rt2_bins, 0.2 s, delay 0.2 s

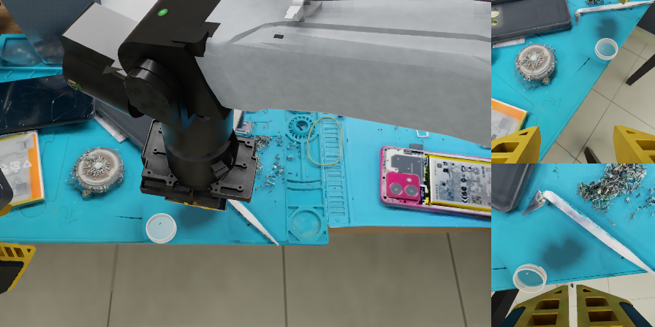R 198 63 61, 0 5 -100, -17 -98 -4, 1. L 150 238 94, 41 -58 -71, -82 -58 -1, 46. Camera -9 19 537, 46 0 -89, -1 -100 0

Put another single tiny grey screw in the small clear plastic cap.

0 125 138 127 129 127 145 255 128 128 128 128 128 128 129
